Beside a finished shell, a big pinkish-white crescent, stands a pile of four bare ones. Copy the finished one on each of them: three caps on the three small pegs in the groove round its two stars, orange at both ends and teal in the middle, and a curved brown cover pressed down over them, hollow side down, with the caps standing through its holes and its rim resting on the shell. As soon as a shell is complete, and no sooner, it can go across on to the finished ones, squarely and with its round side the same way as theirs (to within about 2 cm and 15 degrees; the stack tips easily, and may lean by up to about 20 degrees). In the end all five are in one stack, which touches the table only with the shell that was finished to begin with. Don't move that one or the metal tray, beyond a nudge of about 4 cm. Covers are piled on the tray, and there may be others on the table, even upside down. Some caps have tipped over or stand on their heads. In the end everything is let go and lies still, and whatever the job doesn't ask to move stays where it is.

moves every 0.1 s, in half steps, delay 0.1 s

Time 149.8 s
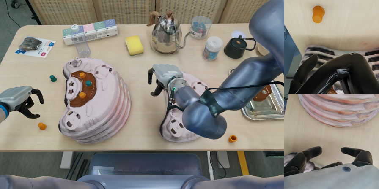C559 R509645340453588496485496599037e562558310 L404655324551586500496503600047e381554252

R624530436496516508500 L480546470506508508500
R625528438497518510500 L495536486501504504500
R627528437498516507500 L503516500
R624528436498516507500 L503506500
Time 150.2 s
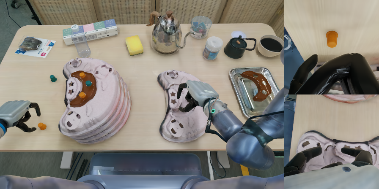C559 R534650328446584500496497600037e580567303 L400664318547588500500500600047e382561247

R625528438498516507500
R628528438498516507500
R627530439500516507500
R624534439500516507500e567514416
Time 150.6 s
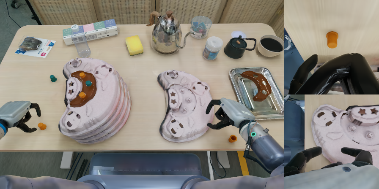C559 R559656315439579506509499600037e596571290 L400664318547588500500500600047e382562247

R607536446500512503500e552512425
R591536455500510503500
R551532475
R525532487
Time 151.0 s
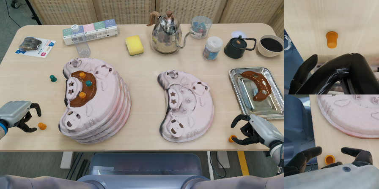C559 R579662305436576511518500598037e605574277 L400664318547588500500500600047e382562247

R502516496
R499506498
hold
hold
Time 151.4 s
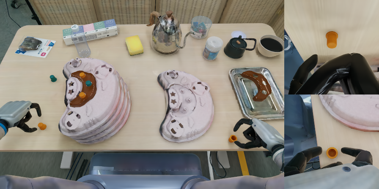C559 R580665304437577511518500598037e605577274 L400664318547588500500500600047e382562247

R498510501 L500510500
R500522503 L500522500
R498536501 L503534500
R498544501 L501542502
R497534500 L503532500
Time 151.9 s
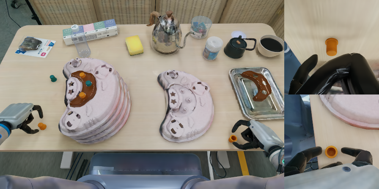C559 R580670304437577511517500598037e604580273 L400670318547588500500500600047e383566248

R499522498 L502520499
R500510500 L501508502
R500504500
hold
